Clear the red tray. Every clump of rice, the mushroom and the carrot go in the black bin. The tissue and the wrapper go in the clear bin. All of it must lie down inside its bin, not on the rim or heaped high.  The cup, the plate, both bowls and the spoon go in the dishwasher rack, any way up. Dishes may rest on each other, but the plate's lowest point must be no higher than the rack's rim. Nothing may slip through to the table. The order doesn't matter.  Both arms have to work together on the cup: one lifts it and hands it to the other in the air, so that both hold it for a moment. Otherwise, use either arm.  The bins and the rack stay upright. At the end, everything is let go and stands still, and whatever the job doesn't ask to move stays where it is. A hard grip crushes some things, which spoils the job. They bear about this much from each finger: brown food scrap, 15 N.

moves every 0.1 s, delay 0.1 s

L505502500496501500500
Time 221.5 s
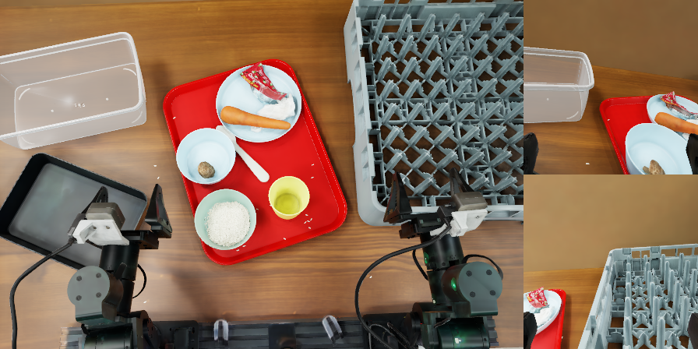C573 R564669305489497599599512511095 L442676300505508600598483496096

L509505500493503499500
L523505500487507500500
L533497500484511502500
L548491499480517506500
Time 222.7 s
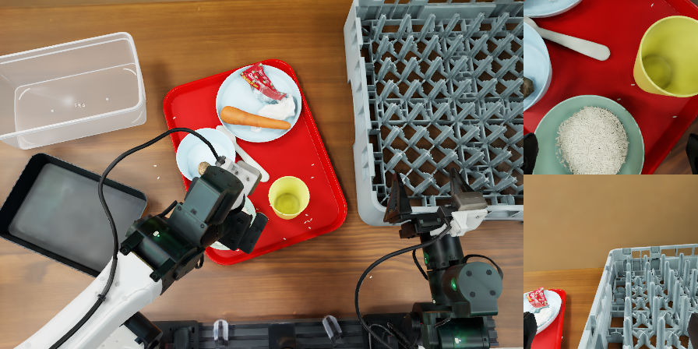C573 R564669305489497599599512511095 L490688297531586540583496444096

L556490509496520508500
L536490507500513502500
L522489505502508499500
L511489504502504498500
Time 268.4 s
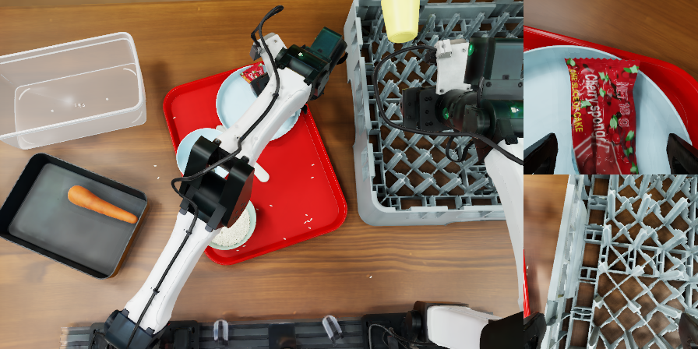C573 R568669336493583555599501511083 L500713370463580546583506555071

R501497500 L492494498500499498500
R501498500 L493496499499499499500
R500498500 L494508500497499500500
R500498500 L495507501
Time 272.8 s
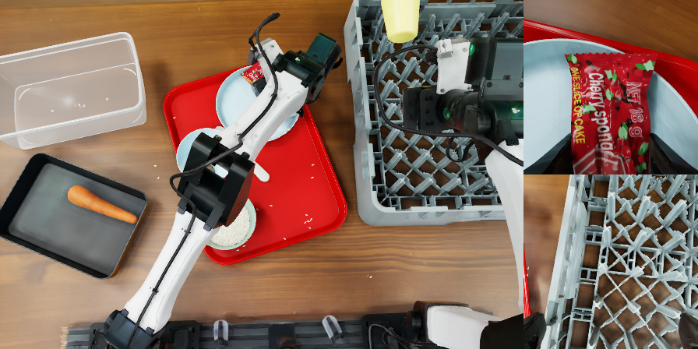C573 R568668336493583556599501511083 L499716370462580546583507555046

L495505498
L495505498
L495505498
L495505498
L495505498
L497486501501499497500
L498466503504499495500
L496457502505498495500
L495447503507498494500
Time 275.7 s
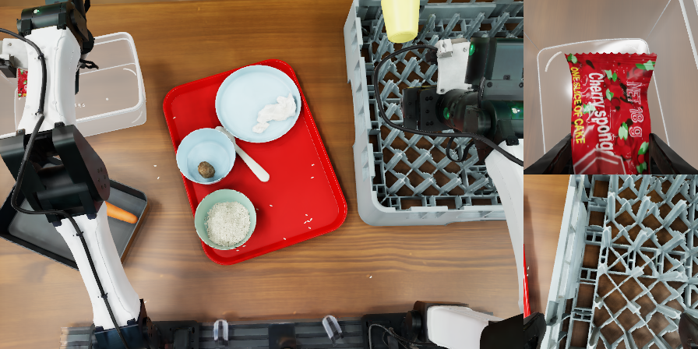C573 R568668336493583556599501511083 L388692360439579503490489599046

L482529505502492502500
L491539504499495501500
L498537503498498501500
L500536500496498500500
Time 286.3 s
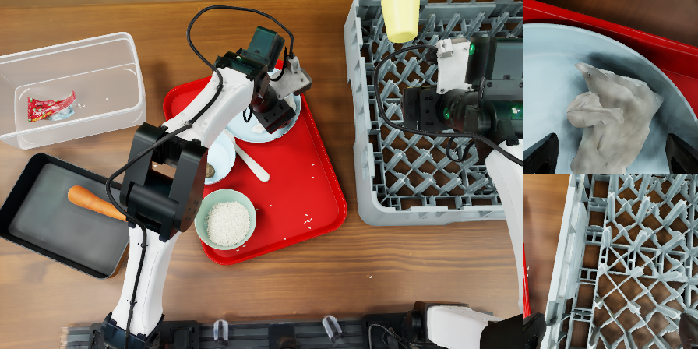C573 R568668336493583556599501511083 L505716355530594516555497416069

L493508500499497502500
L493507500499497502500
L493508500499497502500
L493508500499497502500
L493508500499497502500
L493508499499497502500
L493508499499497502500
L493508497498497503500
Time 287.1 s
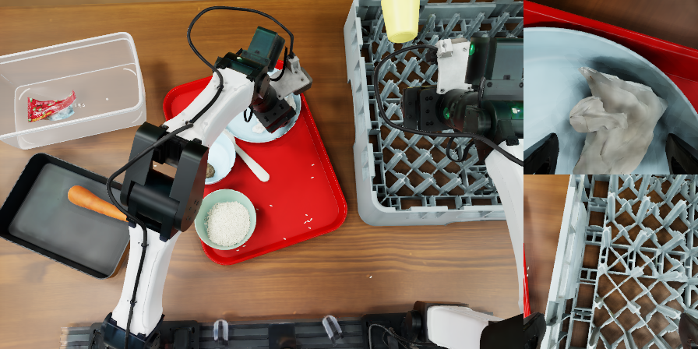C573 R568668336493583556599501511083 L505716356530594518555498416069

L493508497498498503500
L493508497498498502500
L493507497498498502500
L494507497498498502500
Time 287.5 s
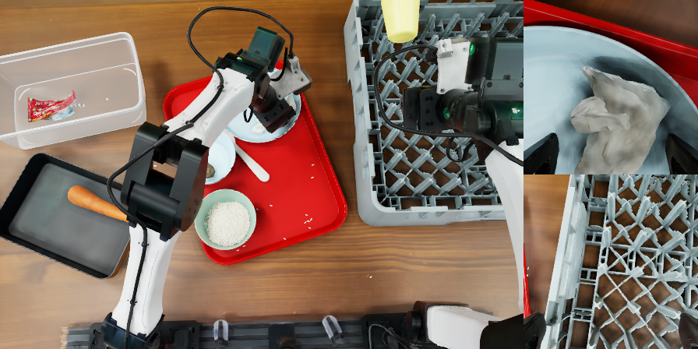C573 R568668336493583556599501511083 L505716356529594518556498417069

L494507497498498502500
L494507497498498502500
L494506497498498502500
L494506497498498502500
L495506497498498502500
L495506496498498502500
L495506497498498502500
L495506497498498502500
L495506497498498502500
L495506497498498502500
L494506497498498502500
L495506497
L496506497
L496506496
L496506496498500502495
L496506496498500502495
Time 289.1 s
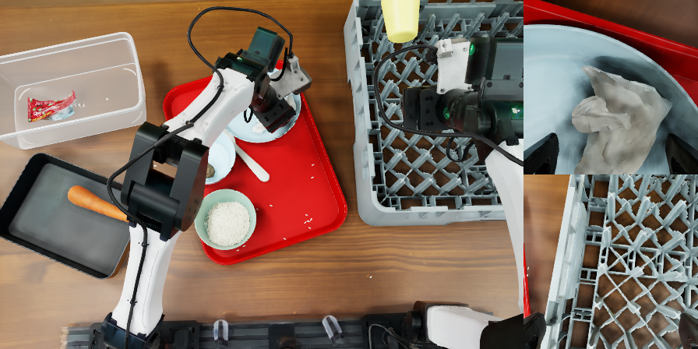C573 R568668336493583556599501511083 L505716356529594518556498417068

L497506497499500502492
L498505497499500501492
L497505496498500501492
L498505495498500500492
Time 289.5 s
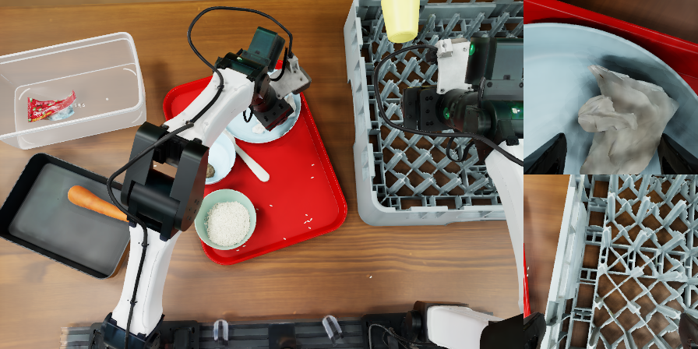C573 R568668336493583556599501511083 L504716357528594519556500417058

L498506495498500500492
L499506495497500500492
L499506494497500500492
L499506494497500500492
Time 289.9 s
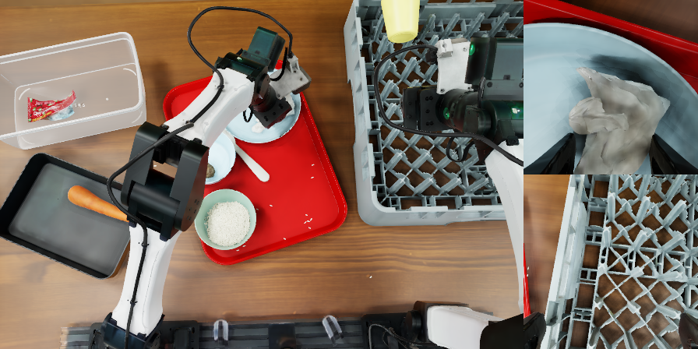C573 R568668336493583556599501511083 L504716357528594519557500418045

L499505495498500500492
L499505494497500500492
L499505494497500500492
L499505494497500500492
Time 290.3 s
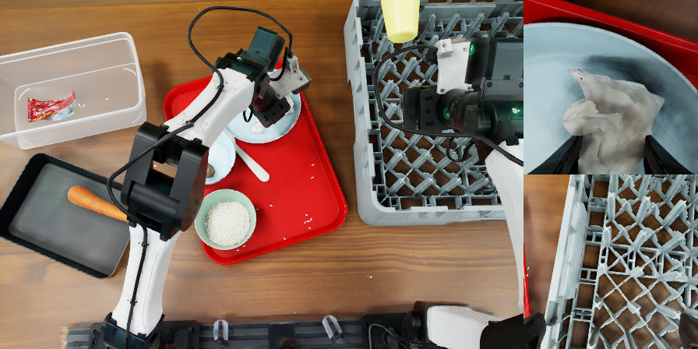C573 R568668336493583556599501511083 L504716357527594519557500418039

L500505495498501500492
L500505495498500499495
L499505495497500500495
L499506494497500500506
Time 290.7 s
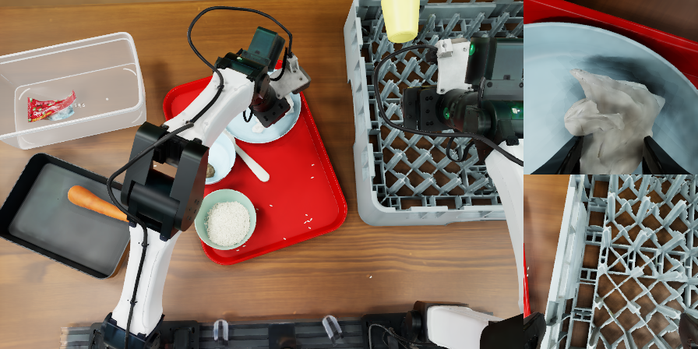C573 R568668336493583556599501511083 L504716357527594519557500418037

L500505494
L500505495
L499506494
L499505495
L499505494
L499505494
L499505495
L499505495
L499505494
L499505495
L499506495
L499505494
L499505494
L499505494
L499505494
L499505494
L499505495
L499505495
L500505495
L500505495
L500505495
L500505495
L500505495
L500505495
L501485499502500498500
L502466502505500496500
L500454503506497495500
L499442505508495494500
L489429508508484493500
L477423508506475494500
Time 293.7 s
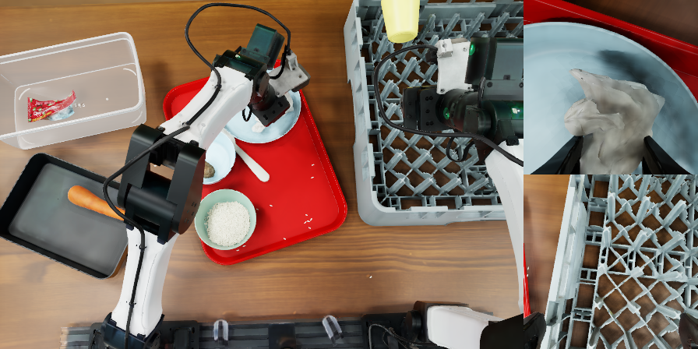C573 R568668336493583556599501511084 L504709356528594521561499421037

L459424510503461494500
L447426513501450495500
L439431518502443494500
L437432522505440494500
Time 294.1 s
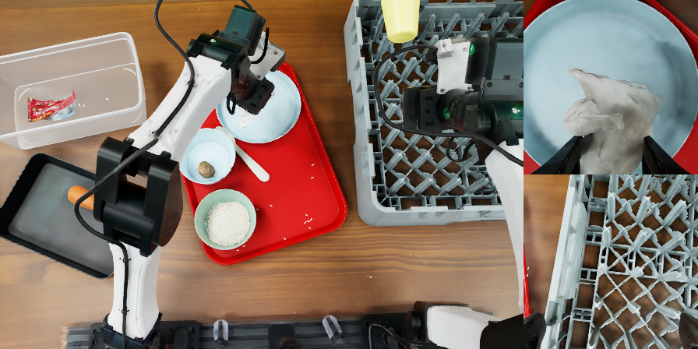C573 R568668336493583556599501511084 L489696356518596523588494454037

L433439522508438493500
L429445522510438493500
L425458519509437494500
L422468517508437495500
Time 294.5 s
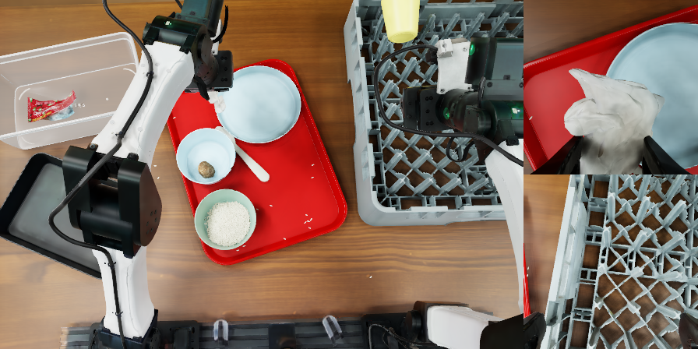C573 R568668336493583556599501511084 L468689360504596529599492514037

L421479516508437497500
L421489516508438498500
L421492515509438499500
L420494513509438499500
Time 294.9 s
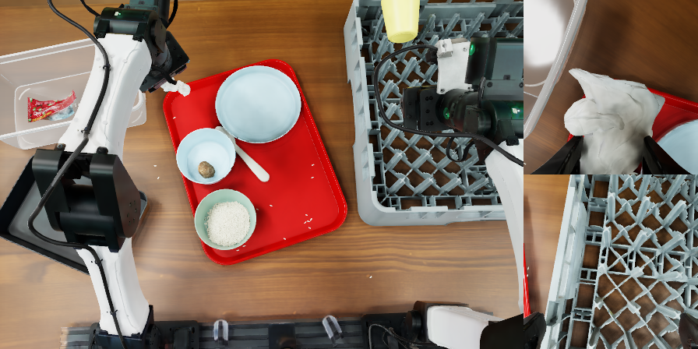C573 R568668336493583556599501511084 L443688363487595528571489569037

L422492512511438500500
L424489513515438502500
L432493512516442503500
L439498510515446504500
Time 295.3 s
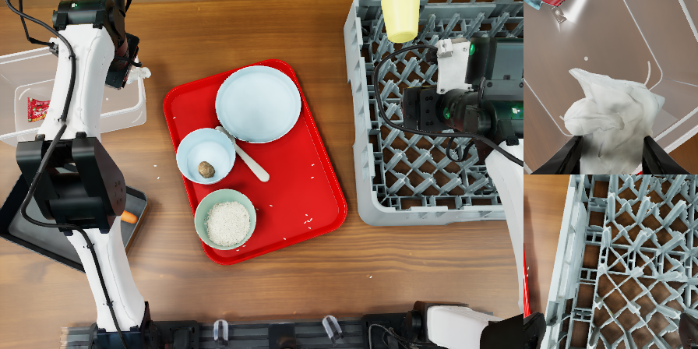C573 R568668336493583556599501511084 L420690366471593522518482597037

L454512508511457504500
L465522507508467504500
L478533503502479503500
L485538503498488502500
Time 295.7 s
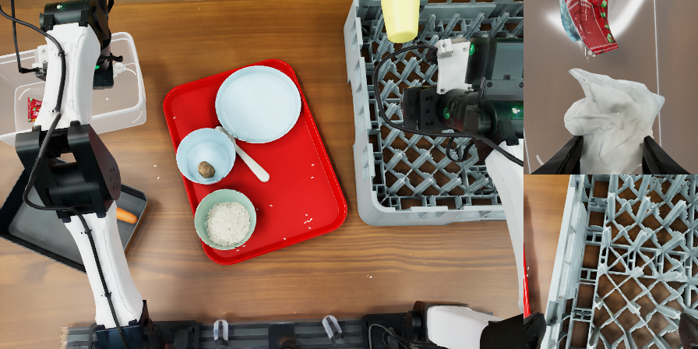C573 R568668336493583556599501511084 L410701366463592512482480596037

L489533504497494502500
L490526506498497502500
L491513508500498502500
L490504509502499502500
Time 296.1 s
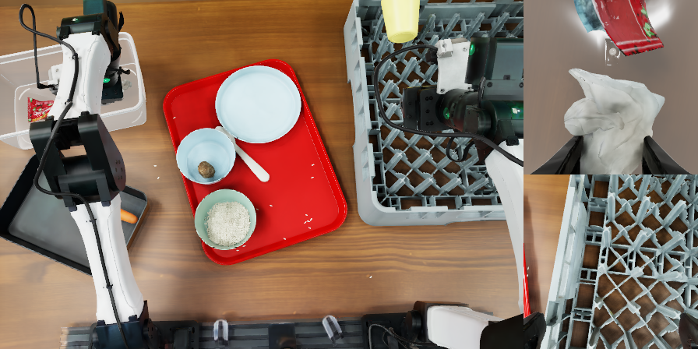C573 R568668336493583556599501511084 L410715365464593503478488597037

L491496508503499503500
L491492507503499503500
L492490507503499503500
L492490507503499503500
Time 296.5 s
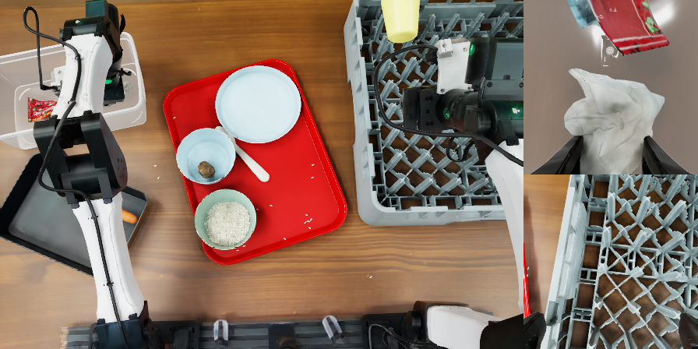C573 R568668336493583556599501511084 L409716366464593503478488597037

L492491505503499503500
L492491505503499503500
L492491504503499503500
L492491504502499502500
L493491503502500502500
L493491505503500503500
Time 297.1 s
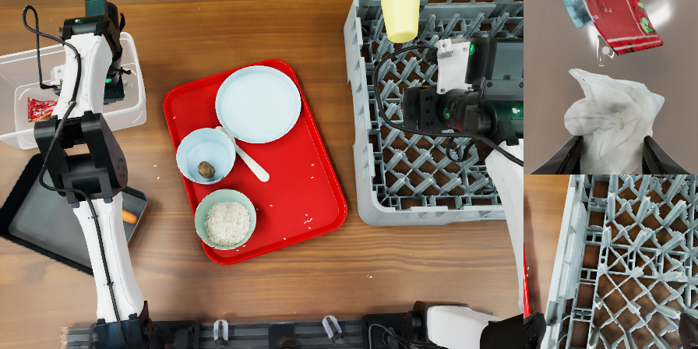C573 R568668336493583556599501511084 L409716366464593503477488597037

L492492504503500503500
L493492503502499502500
L493492502
L493492503502499502500
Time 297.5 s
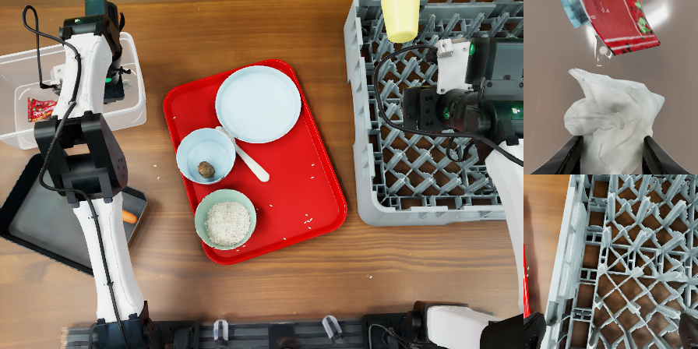C573 R568668336493583556599501511084 L409716366464593504477487597037

L493492503502500503500
L493492503502500502500
L493492503502500502500
L493492503502500502500
L493492503502499502500
L493492503502499502500
L493492503502500502500
L494492503502500502500
L494492503502500502500
L494492503502500502500
L495492503502500502500
R497503500499496498460 L495492503502500502527
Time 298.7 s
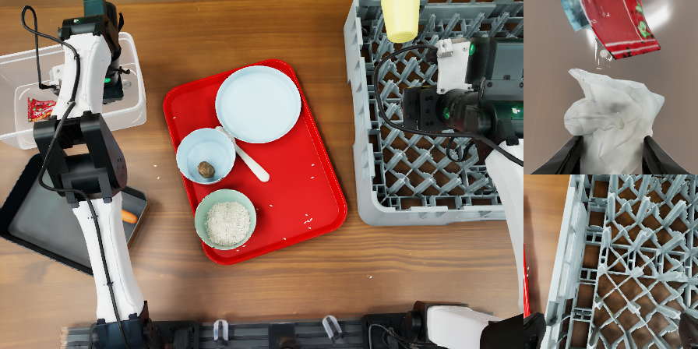C573 R568668336493583556599501511084 L409716366464593504477487596037

R494506500499492496460 L495492502502500502527
R486514499498484492467 L495488503502500502514
R478522498496477488485 L495484503503500503500
R468528497495470485493 L494469506506500503500
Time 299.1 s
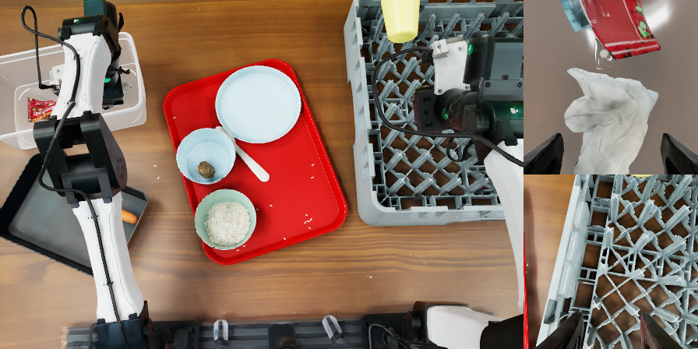C573 R565668337491583556597496522031 L409716366464593504477487596063

R465533497495466482500 L495455507508500503500
R464535497495464481500 L495442507511500504500
R465535495496463480500 L495429510514500505500
R465533496497463480500 L498417507515504504500
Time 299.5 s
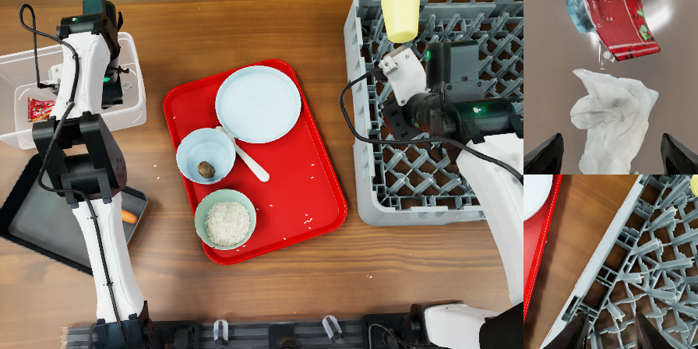C573 R555674337486585551585484551031 L409713366464593504477486596063

R465531497498462480500 L500413502515508504500
R465528500499462480500 L509418494512520501500
R464526501500462480500 L517428487508530499500
R464525501500462481500 L527445479503542497500
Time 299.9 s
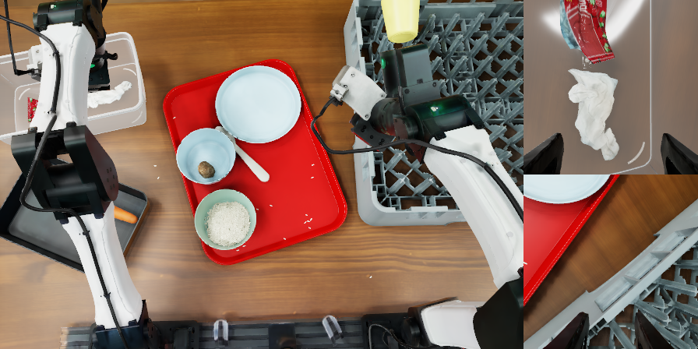C573 R541681336482588544551470581031 L410690365465591520489474596063

R464523502501462482500 L535459474500551497500
R463521503503461483500 L540471468499557498500
R463520503503461483500 L542477467501560499500
R463521503503461483500 L543481465505561500500
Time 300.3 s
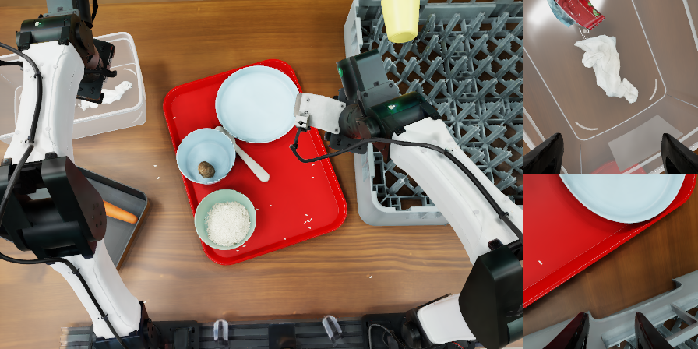C573 R529688336480591537511464593031 L420684355483593531535476591063

R463522503503461483500 L544483465508561501500
R464522502503463485500 L545485464511561502500
R466522501503465486500 L544486466514561503500
R472519501502472489500 L543491469518561505500
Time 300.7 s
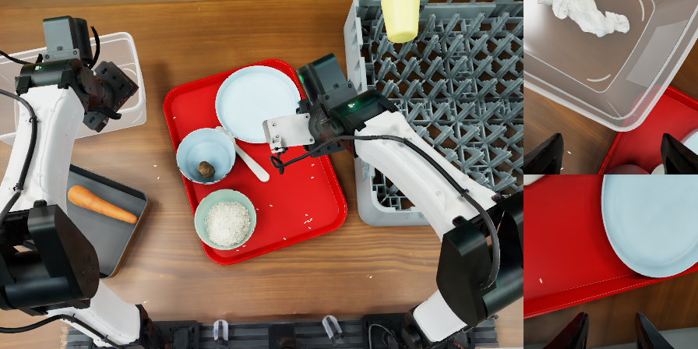C573 R517693336480593532471463588031 L432684343505591541577471556063

R477516500501478491500 L541496473521560506500
R486511501501487494500 L537506475523558507500
R492508501501492496500 L535513476525557508500
R496507502500496497500 L531517473525552508500
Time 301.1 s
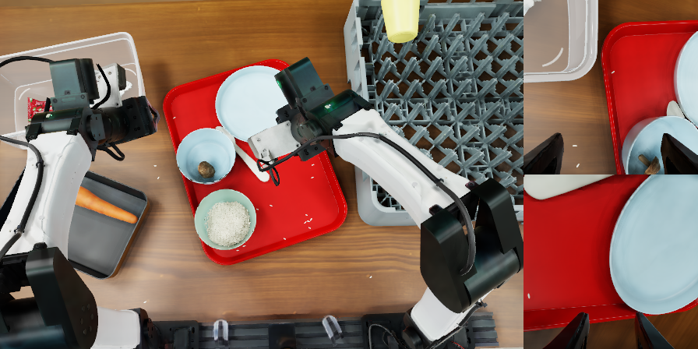C573 R512696335480593530455464582031 L443690336527583549595469500063

R497507502500497498500 L528517471525548508500
R497507501499498498500 L523511473520538505500
R497507501 L518507475516529503500
R497507501 L512499488512519502500
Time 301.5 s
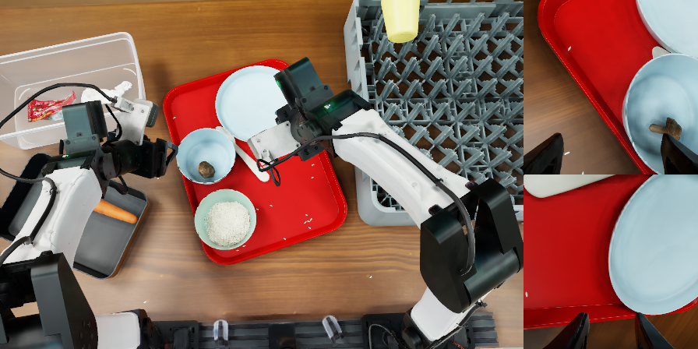C573 R512696336480593530454464581031 L449699328540578548590476463063

R497507501 L507494499509511501500
R497508500 L504489505508507500500
R497508500 L503490504506505500500
R498507499 L502491503505504499500
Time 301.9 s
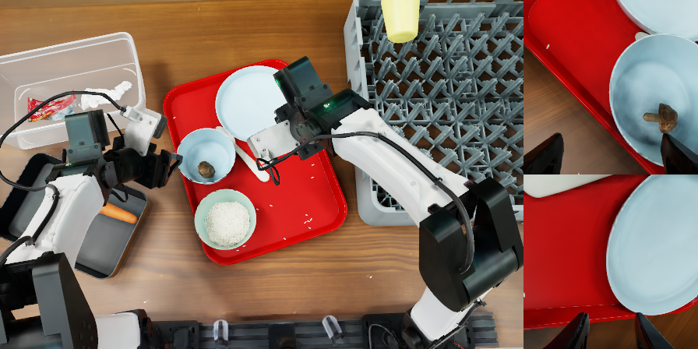C573 R512696336480593530454464581031 L450700326544576547586479453063

R498505500 L502491503505503499500
R498505500 L502491503504502499500
R498505499 L502491503504502499500
R499504499 L502491503504502499500
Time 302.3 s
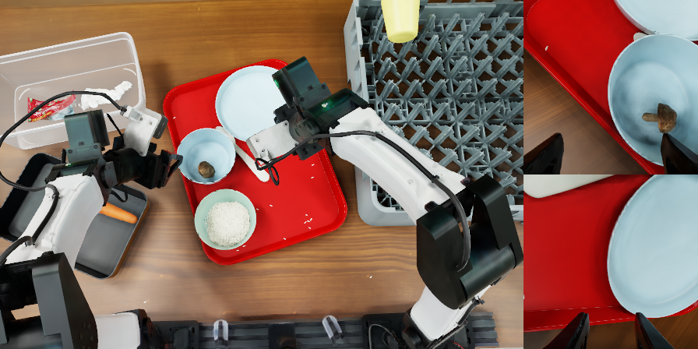C573 R512697336480593530454464581031 L450700326545576547585479452063

R499503499 L502491503504502499500
R499503499 L502491503504502499500
R499503499 L502491503504502499500
R499503499 L501492503504502500500
R499503499 L500492503504502500500
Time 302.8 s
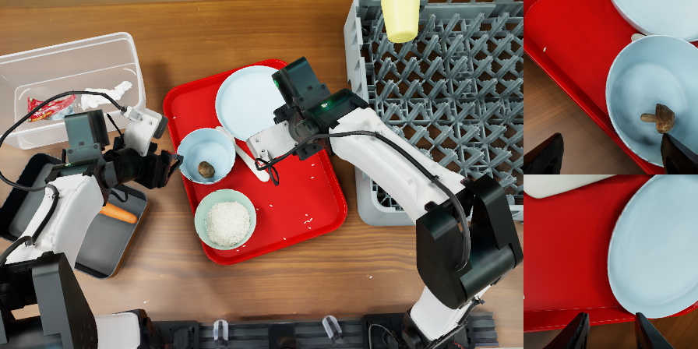C573 R511697336480593530453464581031 L451700326546576547585479451063

R499503499 L500493503504501500500
R500502499 L500493503503501500500
L500494502
L500494502
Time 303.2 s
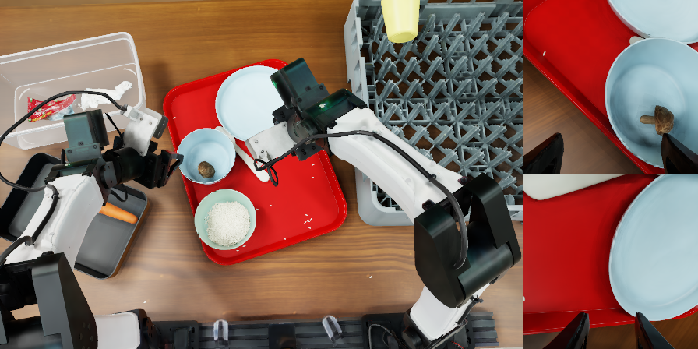C573 R511697336481594529453465581031 L451700326546575547584479450063

L499494502
L499494502
L499494502
L499494502
L500494502
L500494502
L500495502
L500494502
L500495502
R499505502 L501496507503499501467
R498509503501500500500 L502498511503499501467
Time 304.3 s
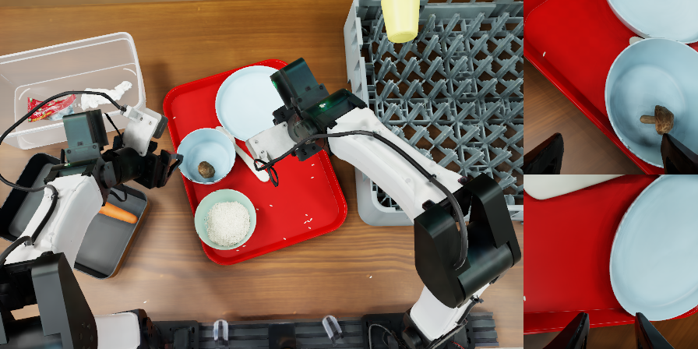C573 R511698336481594529453465581031 L451699326547574548584479450046

R496520504 L506505517503498501484
R496529504500499500500 L509514520
R497539500497499498500 L513524520498498500500
R499545497495499497500 L515528519496497500500
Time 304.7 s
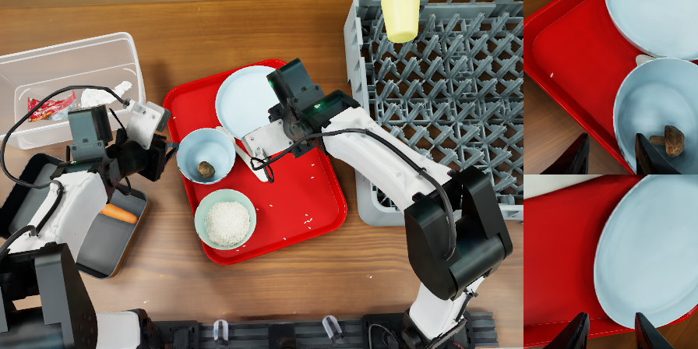C573 R509702339479592532453462580031 L452701331546572552584483449031

R499540496496499498500 L514525517497497500500
R501534495497499498500 L512522514497497500500
R502526494497500498500 L508518510496498501500
R503521493497500498500 L507514507496498501500
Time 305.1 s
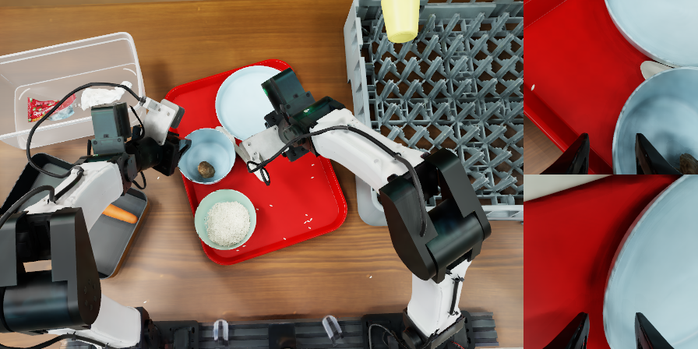C573 R507712341481593530452464580031 L457708336547573550584481449031

R501512496498500499500 L504508506
R499504500500500500500 L503505505
R499502501 L501504505
L502504505
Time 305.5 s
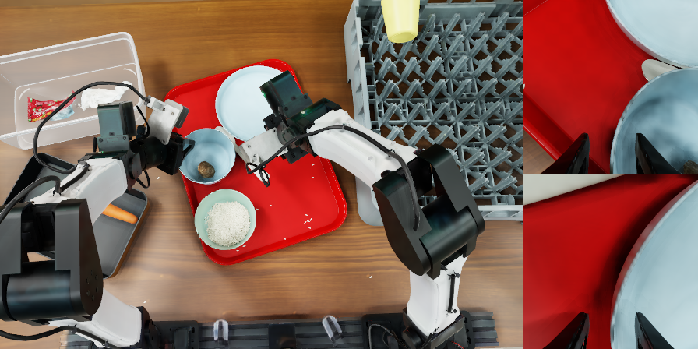C573 R507714340481594529451466580031 L458710336547574549584480450031

L502504504
L502504504
L502504504
L502504504
L501504504
L501503503
L500502502
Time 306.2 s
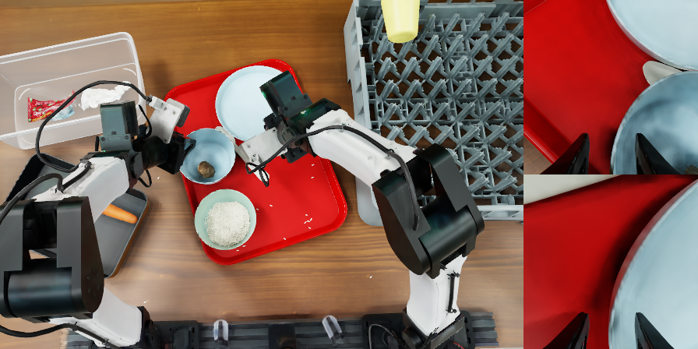C573 R507715341481594529452465580031 L458711337546574549585480450031

L500501502
L500501502
L500501502
L500501502
L500501502
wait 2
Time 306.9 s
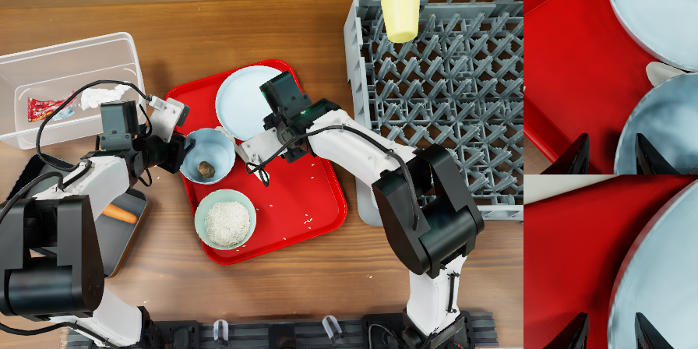C573 R507714341481594529452465580031 L458711337545574549585480451031

hold
hold
R501500499500500500470 L501500500500500500469
R501500499500500500470 L500500500500500500469
R501501499500500500491 L500500500500500500492
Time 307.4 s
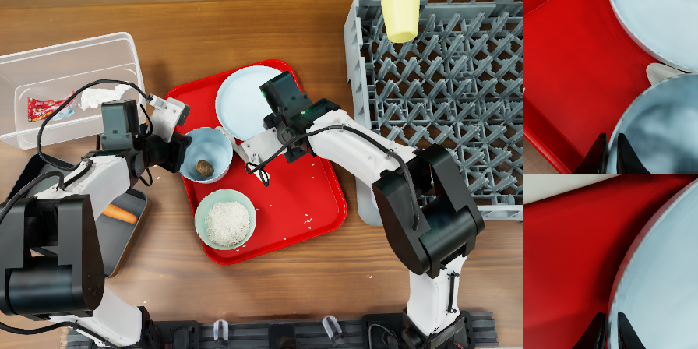C573 R507714341481594530452465580006 L458711338546574549585480451008

L499502498500500501493
R500498498 L499500498500500501493
R500494499500500501500 L499498498501500501493
R500483500501500502498 L498489499
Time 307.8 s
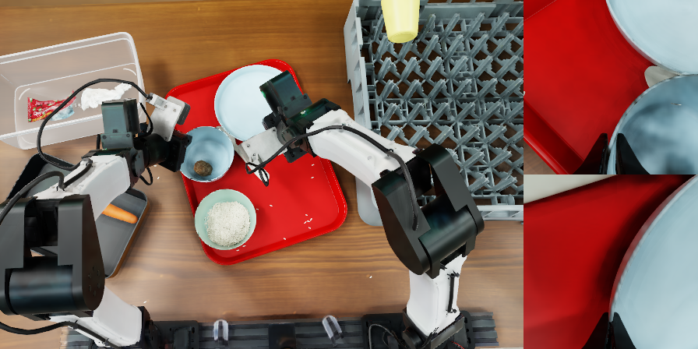C573 R507714341481594530452465580003 L458710338546574549585480451007

R500472501503500503498 L498480500502500501493
R503462501502501502498 L496468501
R504451502502501502498 L495457503503501501494
R507437506503506503498 L487446504505501504494
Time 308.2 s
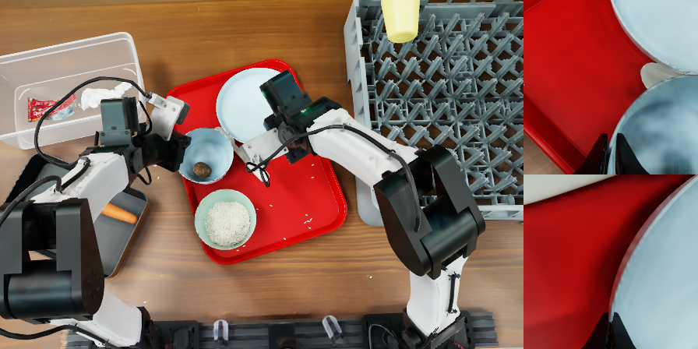C573 R509712338485596525451471582003 L458707336545577545585478452007

R509426509504511504498 L480441502507501506494
R513415510505520505498 L463444493508500511494
R517410510506528505498 L450449487508499515494
R524411510508534506498 L438456480507499520494
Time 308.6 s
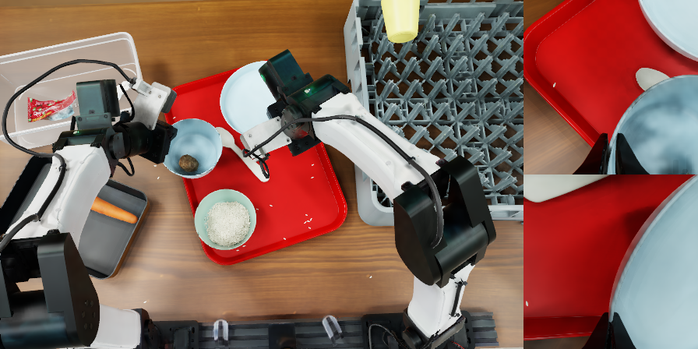C573 R511695337490597522460476588003 L449692334539580546587484454007

R530414509509537506498 L432461476507500524494
R541427507508539506498 L428465474507500527494
R549439506509539506498 L427467472506501529494
R561459501507539505498 L425471470504500531494
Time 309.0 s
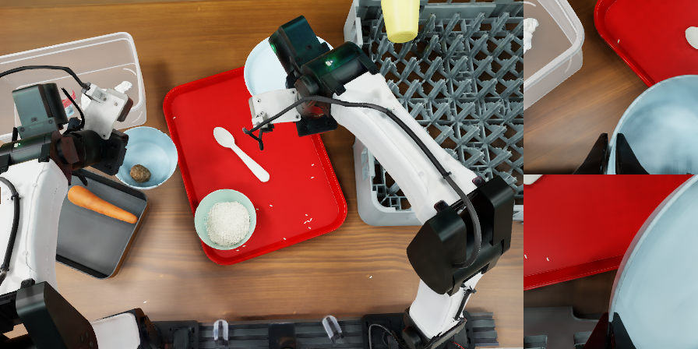C573 R521677338497596527492473596003 L428683325518586548591504458007

R569472496506539503498 L424474467502500532494
R575481489504538502498 L425480465498499536494
R578488484503538501498 L426486463494498538494
R577489484503537501498 L431490463491496543494
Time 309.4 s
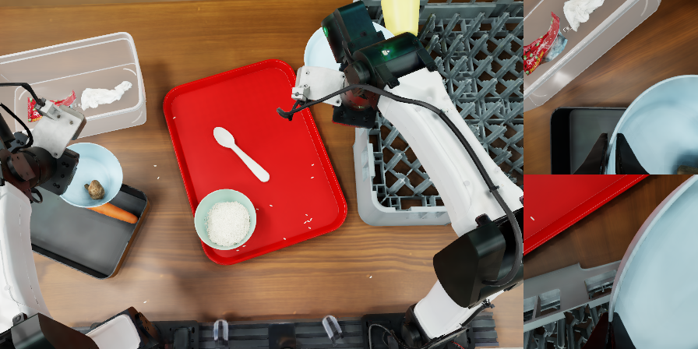C573 R543673338507596528529471591003 L405678316488587547586533461007

R576488484504536500498 L434495461489493547494
R575490484504536500498 L452509459484490547494
R574492483504536499498 L465519458480487546494
R571500483504537499498 L486526462477486543494
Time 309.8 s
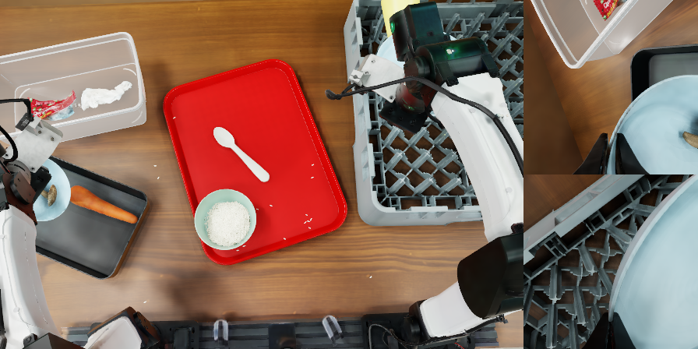C573 R567674335517596524560471574003 L389678310446573541564568464007

R567506483504537498498 L500528465476485541494
R560515485503536498498 L509521469478486539494
R554521487502535497498 L512516470479485537494
R544525488502530497498 L512508474481485535494
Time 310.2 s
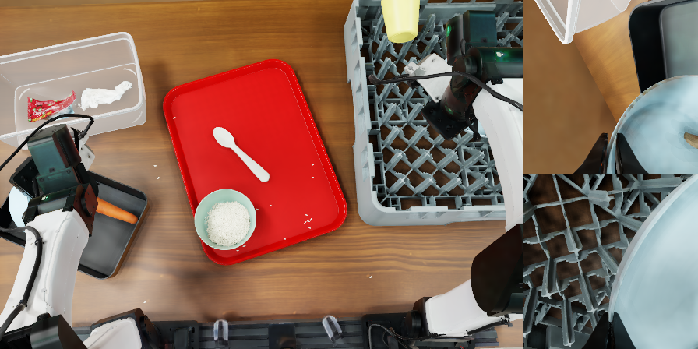C573 R586679332526595518582469547003 L394687308420554524538578451007

R536528489501526497498 L512500479486486534494
R524528488499519498498 L511494486491488533494
R517526488499513498498 L511490492494490531494
R511521488498508499498 L509489495496493525494
